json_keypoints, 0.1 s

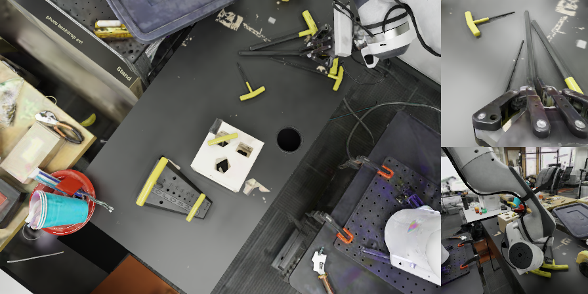R 512 -292 15, 60 40 -69, 54 -84 -1, 11. Camera 476 209 1111, 8 -11 -99, -83 -56 0
{"arm": {"points": [439.4, -340.1, 98.1, 503.2, -279.4, 15.2, 520.1, -305.4, 14.9]}}

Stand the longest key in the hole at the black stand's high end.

{"arm": {"points": [443.3, -334.5, 119.1, 510.4, -277.9, 36.5, 521.8, -294.3, 37.0]}}
